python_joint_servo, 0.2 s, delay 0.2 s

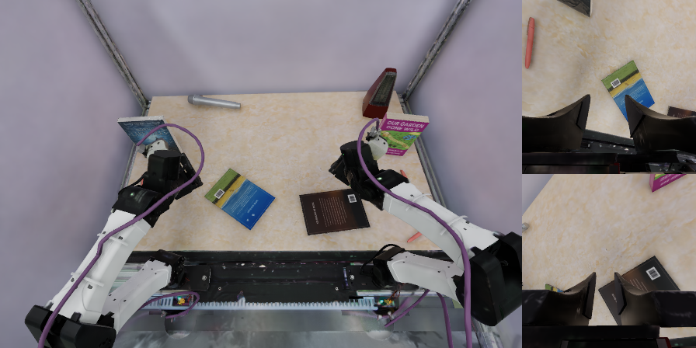R joints 27 66 42 -19 26 53, 310 -202 144, 76 -9 -64, -42 -82 -39, 32. L joints -17 50 46 -42 -18 -38, 247 265 182, 71 10 -70, 37 -90 25, 61. Camera -108 20 863, 48 3 -87, 0 -100 -4
right.servo_j([0.475, 1.160, 0.735, -0.340, 0.452, 0.924])
right.gripper.move(0.032)
left.servo_j([-0.304, 0.867, 0.798, -0.731, -0.311, -0.660])
left.gripper.move(0.061)

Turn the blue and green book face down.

right.servo_j([0.574, 1.368, 0.920, -0.430, 0.378, 1.104])
right.gripper.move(0.016)
left.servo_j([-0.375, 0.949, 0.827, -0.805, -0.322, -0.872])
left.gripper.move(0.053)
